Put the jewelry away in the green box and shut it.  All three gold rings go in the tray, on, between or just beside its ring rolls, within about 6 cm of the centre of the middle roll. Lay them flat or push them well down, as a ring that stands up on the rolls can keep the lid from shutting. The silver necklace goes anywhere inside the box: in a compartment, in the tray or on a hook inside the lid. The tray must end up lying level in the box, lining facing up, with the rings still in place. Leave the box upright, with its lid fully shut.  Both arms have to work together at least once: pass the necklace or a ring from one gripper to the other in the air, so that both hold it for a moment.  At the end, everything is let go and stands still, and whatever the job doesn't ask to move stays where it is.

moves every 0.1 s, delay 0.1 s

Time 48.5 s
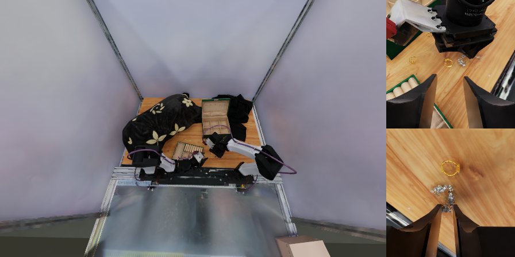C559 R544732326484598511556500583018 L520713321582513556556504417037

R501498500
hold
hold
hold
hold
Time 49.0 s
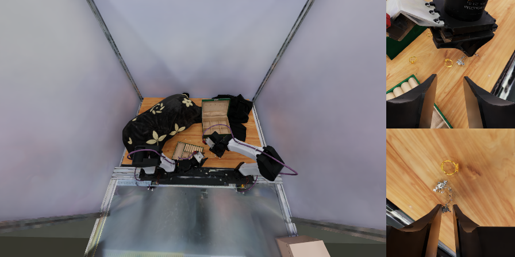C559 R544731326484598511556500583018 L520713321582513556556504417037

hold
hold
hold
hold
hold
hold
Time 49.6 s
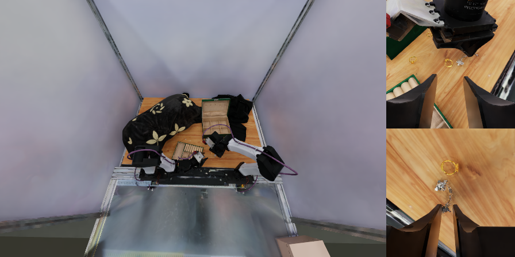C559 R544731326484598511556500583018 L520713321582513556556504417037

hold
hold
hold
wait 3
R500494501497513500500
R501487501494525500500
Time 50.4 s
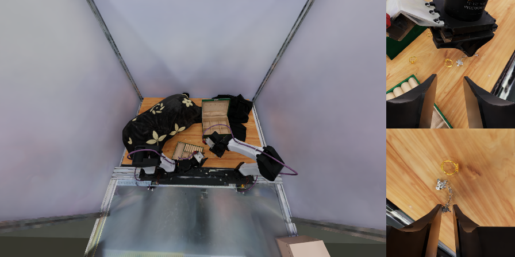C559 R544731326484598511556500583018 L520713321582513556556504417037

R501481501491536500500
R503478499489542500500
R505479495486545499500
R506480492485546499500
R504481491484546499500
